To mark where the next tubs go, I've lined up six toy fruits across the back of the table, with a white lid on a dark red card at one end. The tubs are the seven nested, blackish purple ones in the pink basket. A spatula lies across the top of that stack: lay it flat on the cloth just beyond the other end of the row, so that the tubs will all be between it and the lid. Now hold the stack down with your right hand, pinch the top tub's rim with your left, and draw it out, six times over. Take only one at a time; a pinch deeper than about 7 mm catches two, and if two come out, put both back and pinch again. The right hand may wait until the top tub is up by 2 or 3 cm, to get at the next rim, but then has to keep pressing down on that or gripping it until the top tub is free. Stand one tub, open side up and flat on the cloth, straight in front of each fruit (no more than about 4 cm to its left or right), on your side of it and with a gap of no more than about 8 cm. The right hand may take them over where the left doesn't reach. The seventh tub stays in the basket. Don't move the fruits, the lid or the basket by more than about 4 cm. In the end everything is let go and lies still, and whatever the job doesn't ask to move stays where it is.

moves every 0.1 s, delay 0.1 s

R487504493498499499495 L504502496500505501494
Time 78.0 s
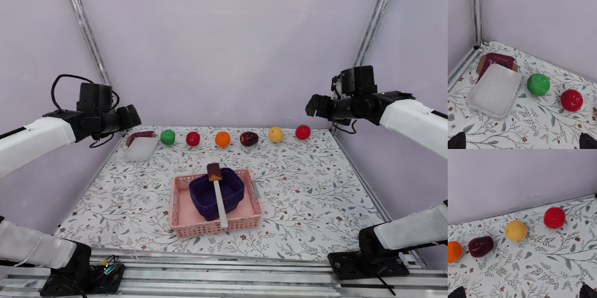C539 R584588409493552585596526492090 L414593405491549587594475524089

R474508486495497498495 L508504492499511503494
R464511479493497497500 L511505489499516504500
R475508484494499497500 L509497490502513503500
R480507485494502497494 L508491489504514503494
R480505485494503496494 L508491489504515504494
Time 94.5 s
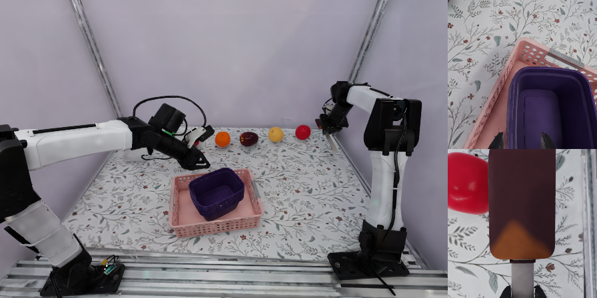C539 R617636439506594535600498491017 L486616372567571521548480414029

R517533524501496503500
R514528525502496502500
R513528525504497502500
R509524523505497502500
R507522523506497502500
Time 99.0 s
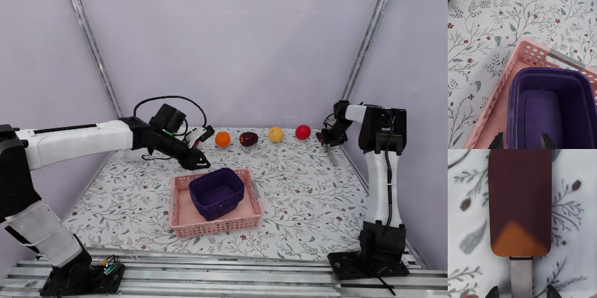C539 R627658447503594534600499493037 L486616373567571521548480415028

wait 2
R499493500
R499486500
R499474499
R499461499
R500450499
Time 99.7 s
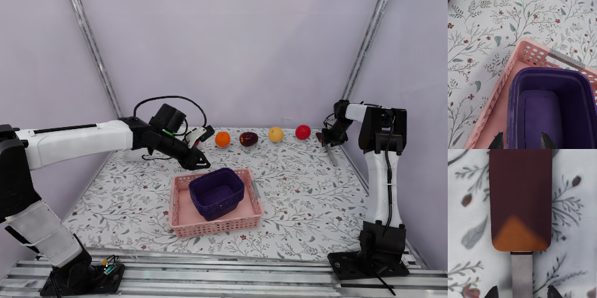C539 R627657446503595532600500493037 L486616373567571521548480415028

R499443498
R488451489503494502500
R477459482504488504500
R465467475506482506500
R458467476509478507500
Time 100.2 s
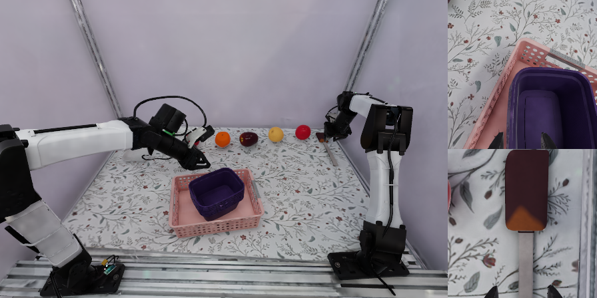C539 R624647440498595530600503498037 L486616373567571521548480415028

R464469488511480506500
R460468493513478507495
R458470494514477507495
R463476492511480507500
R460473489512478507500
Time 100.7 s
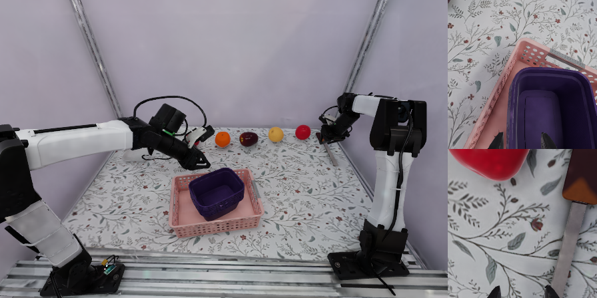C539 R611644431483594531597511520033 L486616373567571521548480415028

R458470490513477508500
R463473489512480507500
R459472488512478508495
R457472486513477509495
R462475487512480508500
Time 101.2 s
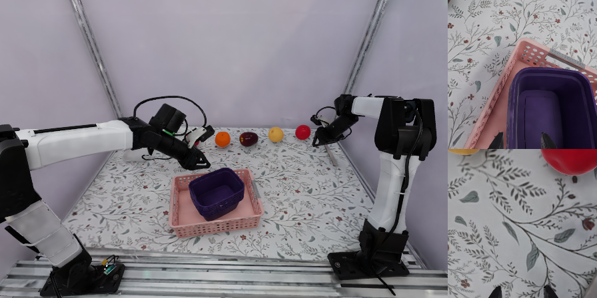C539 R600640425469590532590516541029 L486616373567571521548480415028

R459475485512478509500
R457473484512477509500
R461476487511479508500
R458476483511478509495
R456476480511477510495
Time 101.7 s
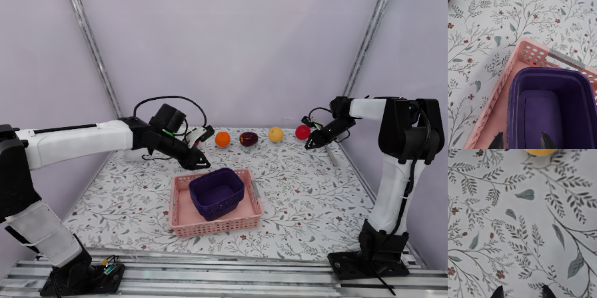C539 R588637419456585529577520561027 L486616373567571521548480415028

R462478481510480509500
R459476480510479510500
R457475479510477510500
R462477481509480510500
R459477477509478510500
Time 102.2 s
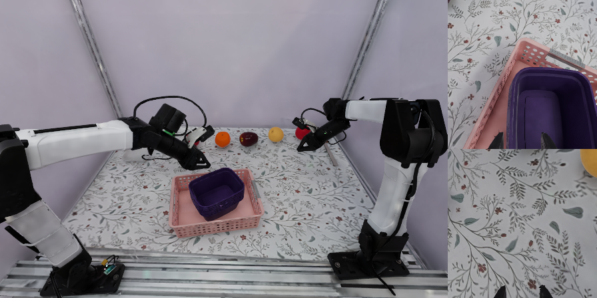C539 R575634412444580522560520578024 L486616373567571521548480415028

R458478473508477511495
R462479475507480510500
R459478472507479511495
R458478470506478511500
R464479473506480511500
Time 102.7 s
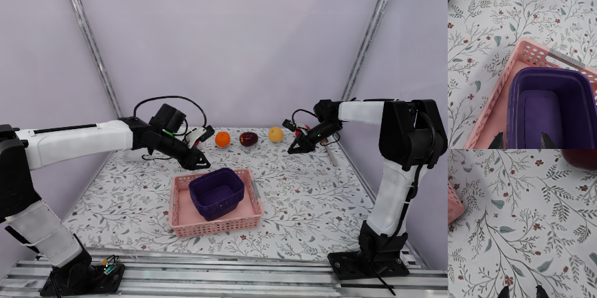C539 R563632405434574513540519590018 L486616373567571521548480415028

R461478471506479511500
R460478469506478512500
R465479472505480511500
R461478469505479511495
R461477468505478512495
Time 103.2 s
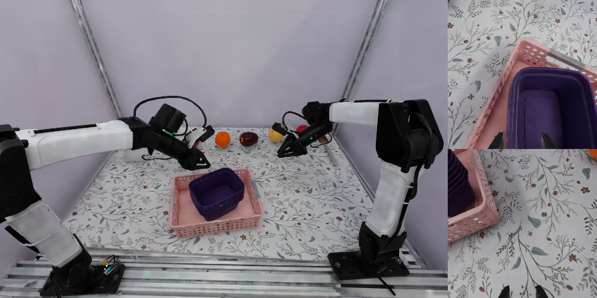C539 R551629397427569500517517597017 L486616373567571521548480415028

R465478473505481511500
R462477471505479512500
R461476472506478513500
R466477477505481512500
R463479474504480512500 L503512504
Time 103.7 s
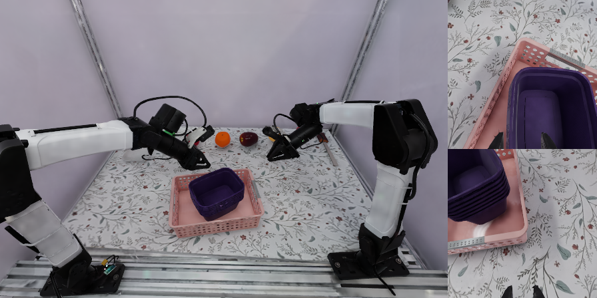C539 R540626389424564489495511599014 L486616373567571521548480415028

R462483473503479512500 L505525508
R466486476501481510500 L506528509
R465488474501480511495 L507526510
R469489476501482510495 L507517509
R471490477501483510500 L507509509504499497500
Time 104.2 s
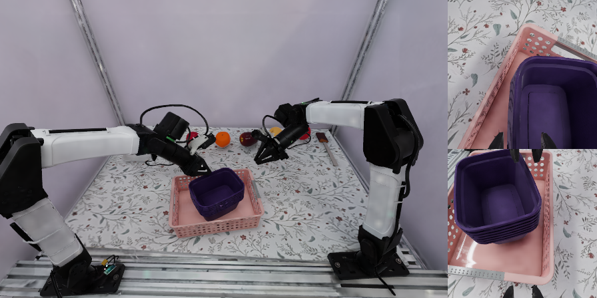C539 R527623381424559474470504595009 L487625373566573519548478415028

R477490481500486509500 L506505508504499497500
R482494484499489508500 L505506508503499498500
R486497487498491506500 L504505507
R486499488497492505500 L504505507
R486499489497492505500 L503507506
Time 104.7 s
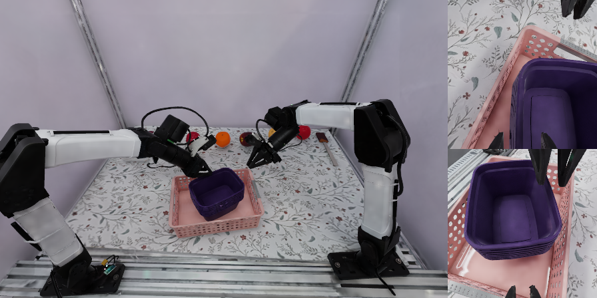C539 R521625377426557466458501591009 L487626373567571520548479415028

R487498488497492505500 L503506506
R488497489497493505500 L503506506
R489496489497494505500 L503506505
R489496490497494505500 L503507505
R490494491496495505500 L503506505
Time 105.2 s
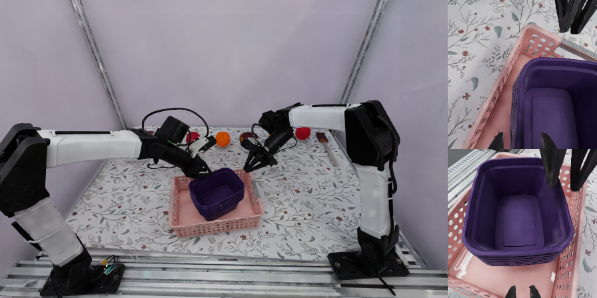C539 R518628375428557461453501588009 L487627374567571520548479415028

R492493493496496505500 L503505505
R494491493496497504500 L503504505
R494490493496498504500 L503504505
R494490494496498504500 L503504505
R494491494496498504500 L502504505
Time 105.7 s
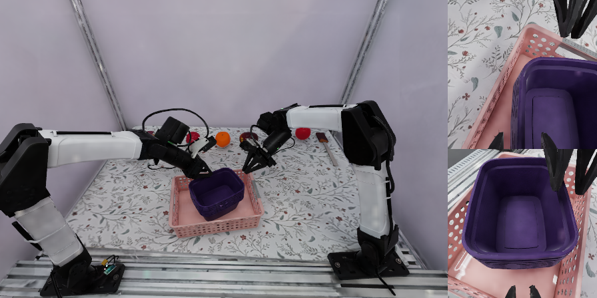C539 R518628375428557459451501587009 L487627374567571521548479415028

R495492494497498504500 L501502503
R497495495498499503500 L500500502
R499498497
hold
hold
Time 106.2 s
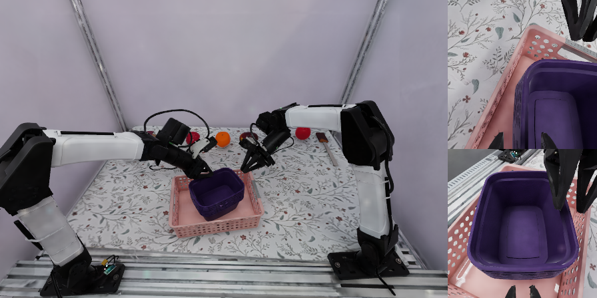C539 R516625373427553457450501586009 L488628375567571521548480415028

hold
hold
hold
hold
hold
hold
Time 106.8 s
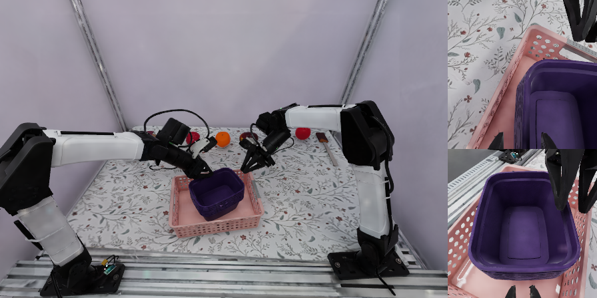C539 R516626373427553456450502586009 L488628375567571522549480415028

hold
hold
hold
L500500500500501500471
L500500500500501500471
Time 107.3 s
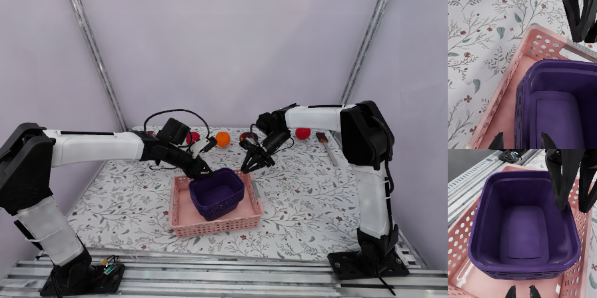C539 R516626373427553457450501586009 L488628375567571522549480415015

L500499500500501500485
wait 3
L500491500
L500483500501500498496
L501480499502500496496
L501476500504500493496
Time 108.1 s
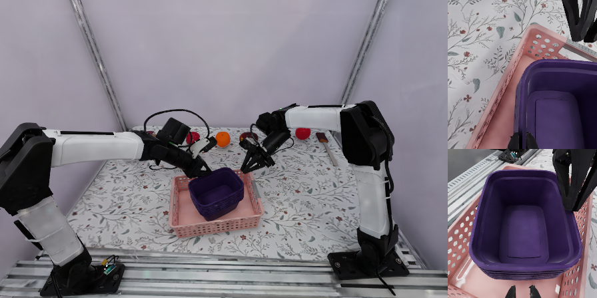C539 R516626373427553457450501586009 L488628375567571521549480415005

L500476499505501491496
L500477498506501490496
L500481498505501491496
L500484501504500492496
L501485502503500493496
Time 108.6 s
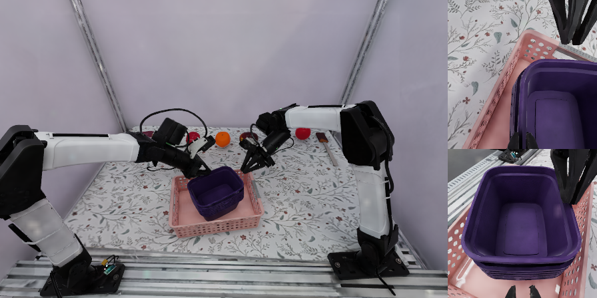C539 R516626373427553457450501586009 L488626373570568522547480414005

L501485502503500494496
L501485502503500495496
L500485502503500495496
L500486502502500495496
L500490502502499496496
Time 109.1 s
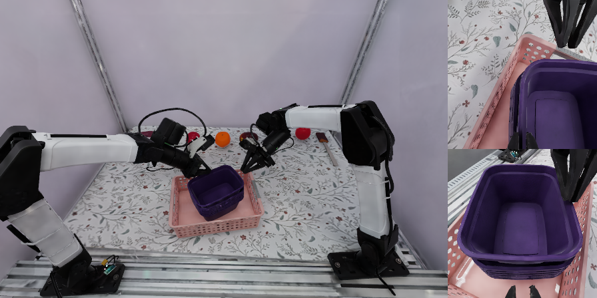C539 R516626373427553457450501586009 L488624374572565523546480413005

L501495502
hold
L500502500
L500503499
L500503499
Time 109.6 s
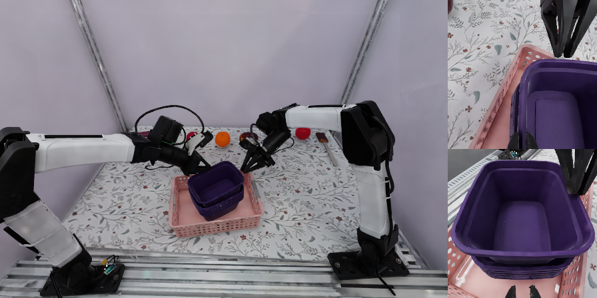C539 R516626373427553457450501586009 L488622374574563525546480413005

L500503499
hold
hold
R492500493 L499501499
R485499488 L498501499
R481498485 L498501499
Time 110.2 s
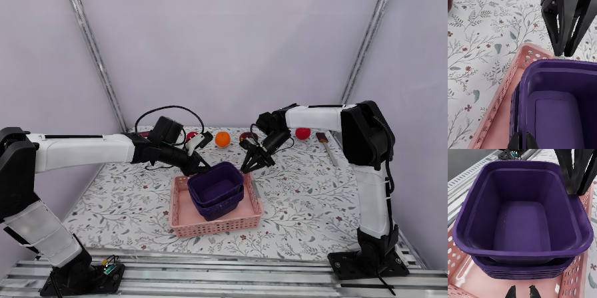C539 R515626372427553457449501586009 L488622374574563524546480414005

R481498489
R485500495
R491503501 L499498500
R493503502 L499498500
R495505501 L499498500
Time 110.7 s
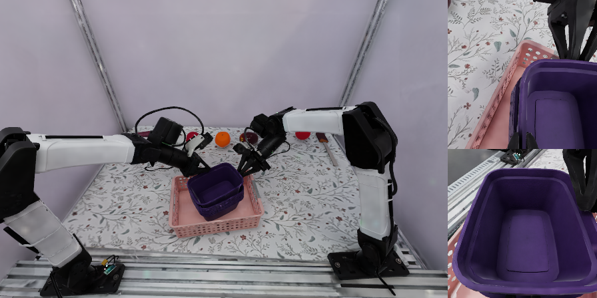C539 R511627368428554456449502586009 L487623374574563524546479414005

R496507501 L500498500
R497506500 L500498501
R498507501
R498508501
R499510502
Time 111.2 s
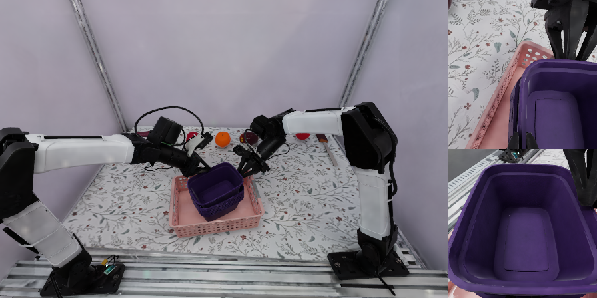C539 R511628368427554457449501586009 L487622373574563524546480414005

R499511502
R499509503
R499508502
R499507502
R498507501
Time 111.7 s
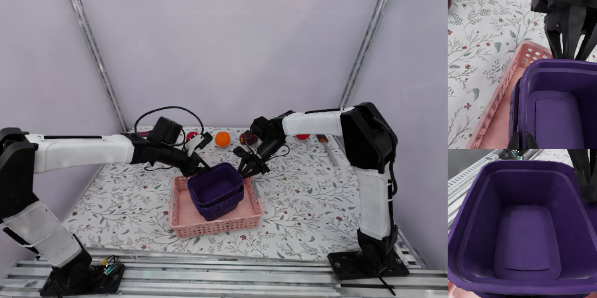C539 R511629368427554457449501586009 L487622374574563525546480414005

R498507501
R498507501
R499507501
R499507501
R499507500
R499506500
R500506500
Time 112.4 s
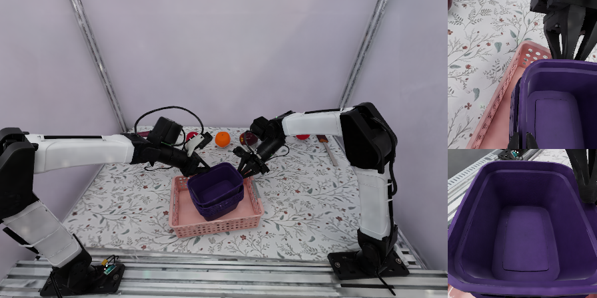C539 R511629368427553457449500586009 L487623374574563525546480414005

R501506500
R501506500
R501506500
R501505501
R502505501
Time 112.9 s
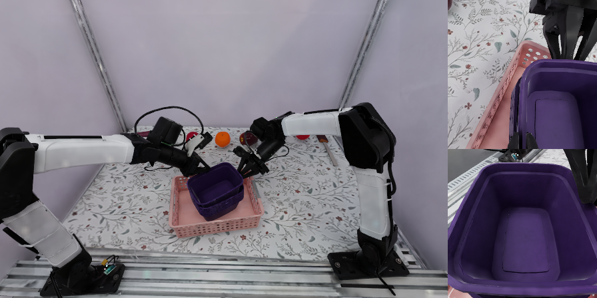C539 R511629368426551456449501586009 L487623374573563525546480414005

R502505501
R501505501
R501505501
R501504501
R501504501
R501504501
R501504501
R501504501
R501504501
R501504501
R501504501
R501504501
R501504501 L497490496499500502496
R501504501 L494481493498500504496
R501504501 L491473491498500505496
R501504501 L488470489497499506496
R501504501 L482472487496499508496
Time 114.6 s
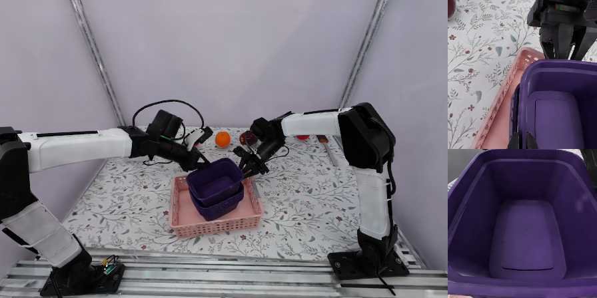C539 R511630368426551456449501586009 L487614374573564525547481414005

R501504501 L478475486495499509496
R501504501 L485487485495507509496
R501504501 L493498485495514508496
R501504501 L501505486496521506496
R501504501 L508512485495525505496
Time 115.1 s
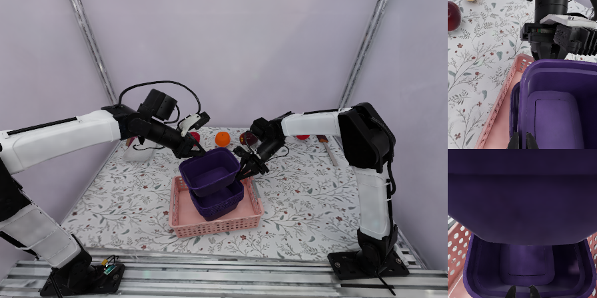C539 R511630368426551456449501586009 L485603372571567522543484411005

R503489502 L512518483493528505496
R505474503 L512517481493528505496
R504474503 L508514482493522503496
R513467506 L502513484494514502496
R523461510 L497513485493508502496
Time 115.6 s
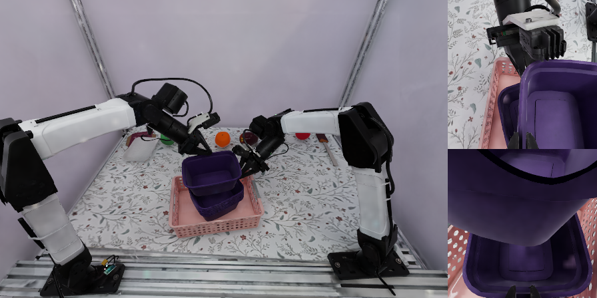C539 R511629369429555457450503586009 L490603371572569503518486403005

R526454506502503503500 L497512488493505502496
R525451498503505503500 L497512490493504502496
R516453481505507502505 L498511492493503502496
R508448471508508502505 L498511494494502501496
R502445468510510503508 L499509497495501501496
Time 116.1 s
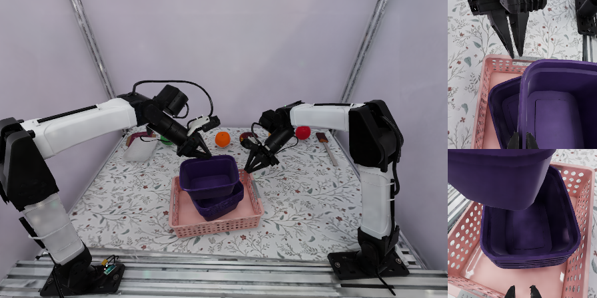C539 R521623370430560462455505589013 L489605368571570497513482402005

R497447469512511503505 L499505498
R495452470512513503508 L499503498
R496455471511515502506 L500502499
R496454470511516502510 L500502500
R496454472511516502507 L500502500
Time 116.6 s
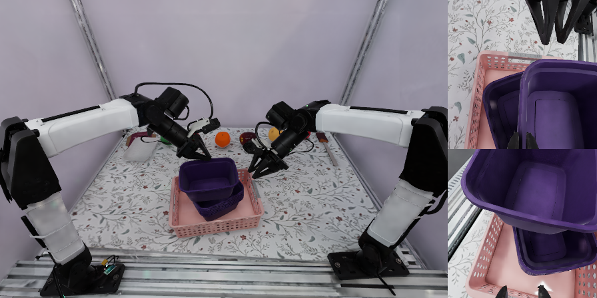C539 R521613356430568478466496594025 L489606367571570495512480403005

R497457477510515503500
R498462482508514503507
R499467487507512504507 L500502500
R499470488506510504505
R500471489506508505500
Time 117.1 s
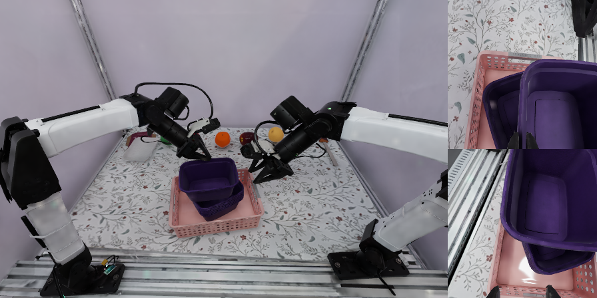C539 R520606348432573493477488597035 L489606367571570495512480403005

R500470490505507506500
R500470490505506507500
R500471490504505507500
R500471489504504507500
R500471489504504507500
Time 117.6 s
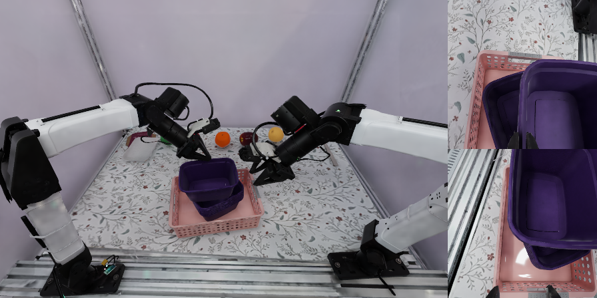C539 R520605345434575500483484597035 L489606367571570494512480403005

R500472491503503508500
R501472493503502508500
R501473495502501509500
R501474495502500509500
R500474494502500509500
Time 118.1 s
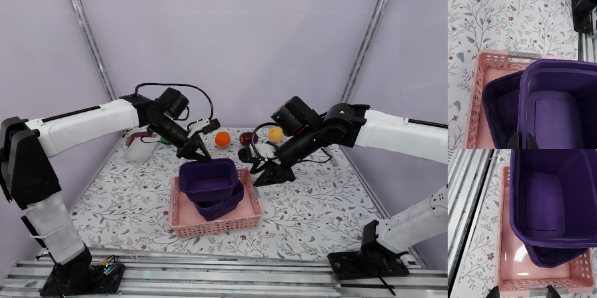C539 R520604344435576504486483597035 L489606367571570494512480403005

R500474494502499509500
R500476495502499508500
R498482496501499506500
R496489498500499504500
R495494499499499503500
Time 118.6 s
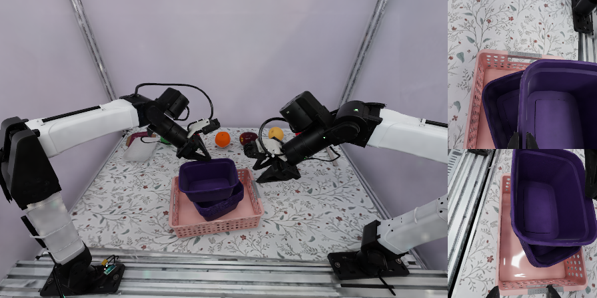C539 R521599343431572506488480597035 L489606367571570494512480403005

R495495499
R496497500
R497498500
hold
R499502501
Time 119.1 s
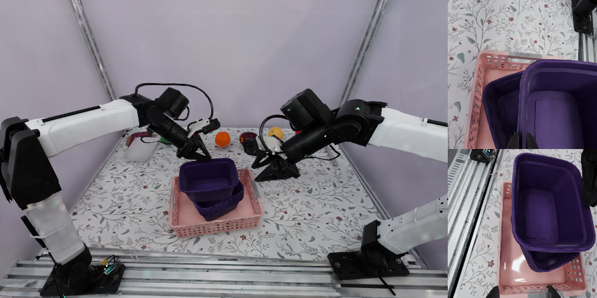C539 R520597343428570505487480597035 L489606367571570494512480403005

R500502501
R500502501
hold
hold
hold
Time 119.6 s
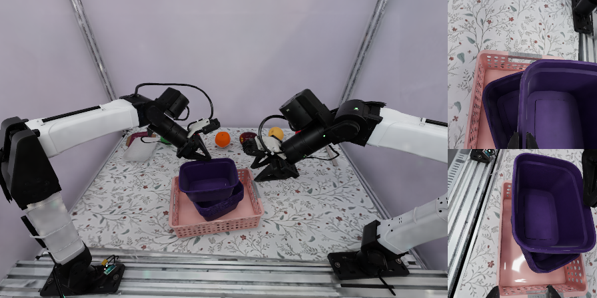C539 R520597343429570504487481597035 L489606367571570495512480403005

hold
R486501497
R471501495500499499500
R463501494
R458502496500501499500
R461501499500503500500
R463499500500504501500
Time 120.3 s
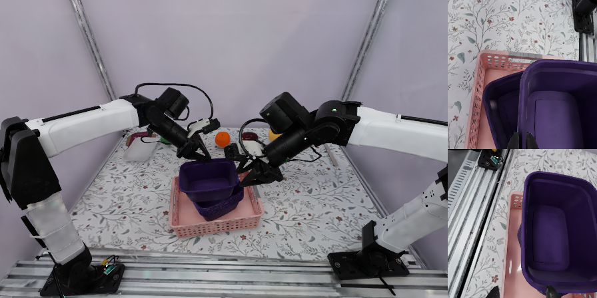C539 R508598339430571499482483597035 L489606367571570495512480403005

R469505501501504501500
R477510503501504501500
R483512503502504500500
R488509505502503501500
R492511504502503500500
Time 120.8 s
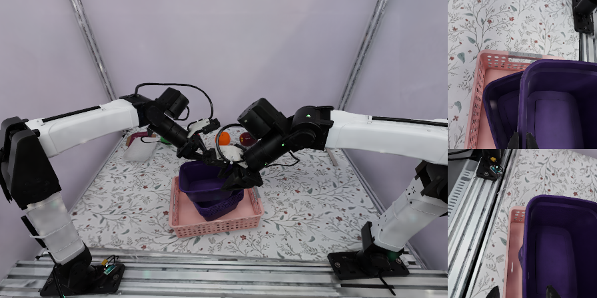C539 R497601337429571499483484597035 L489606367571570495512480403005

R495512505502503500500
R496515504502503499500
R498519503501502498500
R498520503501502498500
R499520503501502498500
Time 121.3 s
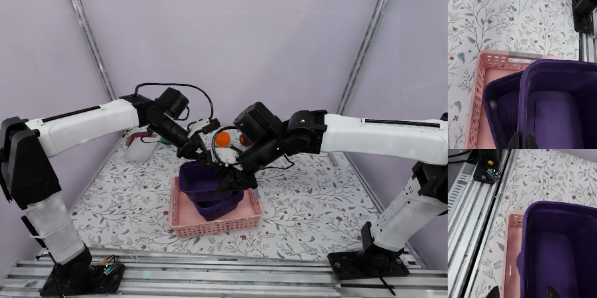C539 R495603338428569500483483597035 L489606367571570495512480403005

R499517503501502498500
R500514503501502498500
R501511503501502498500
R502511503501502498500
R503511502501502498500
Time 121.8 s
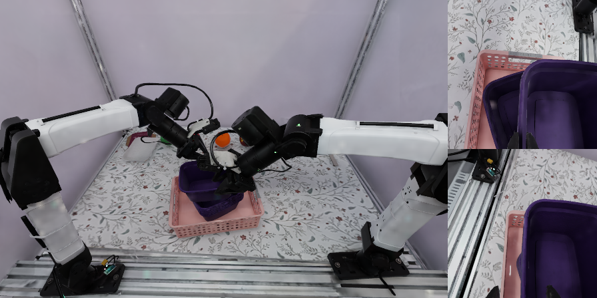C539 R494604338428569500483483597035 L489606367571570495512480403005

R503511502501502497500
R503509502501502498500
R501504502
R501502501
hold
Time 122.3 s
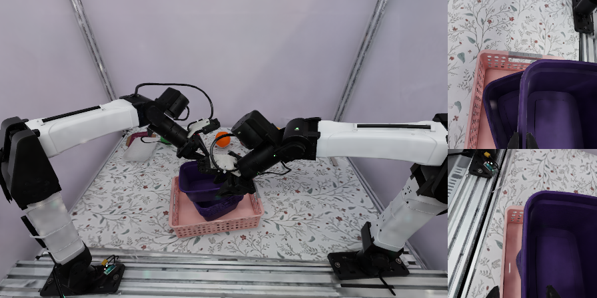C539 R495607338429571502485483597035 L489606367571570495512480403005

R500498500
R500498500
R500498500
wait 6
R500499500500500500464
R500499499500500500464
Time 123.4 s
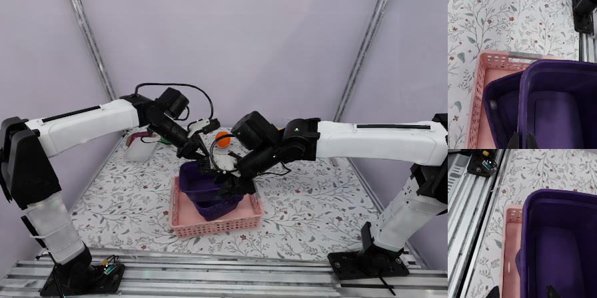C539 R495607338429571502485482597020 L489606367571570495512480403005

R500499500500500500480
R501499498500499500495
R501499498500499500495
R501499498500499500495
R501499498 L500499501501500500524
R501499498 L500499501501500500524
R501499498 L500499501501500500520
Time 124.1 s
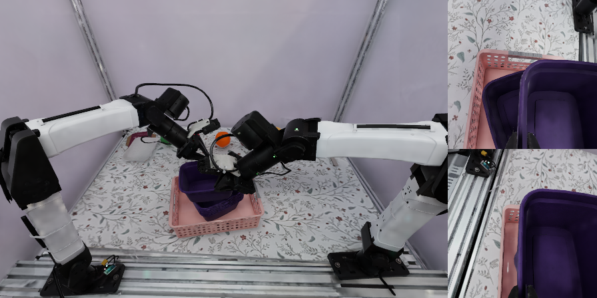C539 R495607339429571503486482597005 L489606367571570495512480403027

hold
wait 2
L498487500
L496475500
R513499509500507500495 L489471499
R525499517500514500495 L482472499
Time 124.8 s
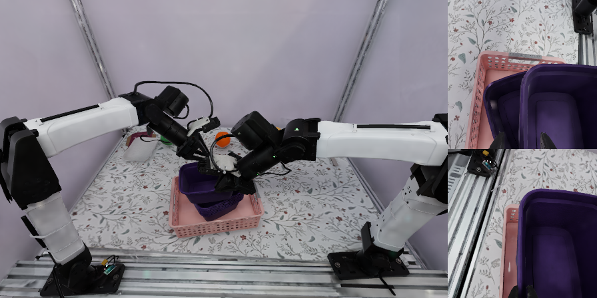C539 R495607338429571502485483597005 L489601368572569496512482402027

R528500520501516500495 L479485497
R531498529501521500495 L483491495
R533500536501524500495 L490489494
R529505535501523499495 L495487493
R532506536501524498495 L496486494
